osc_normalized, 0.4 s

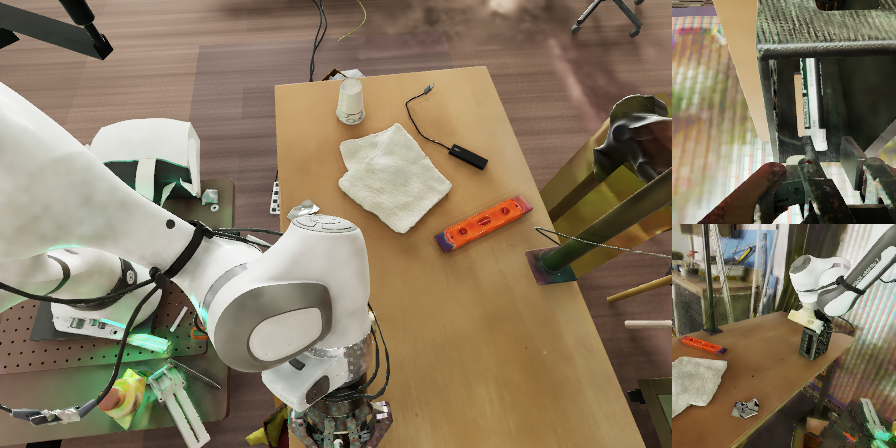R 448 -311 239, 1 -70 -72, 100 0 2, 25. Camera 448 -244 825, 2 45 -89, 100 -6 -1

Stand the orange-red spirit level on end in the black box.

[0.348, 0.470, 0.139, 0.326, -0.037, -0.292, -0.53]
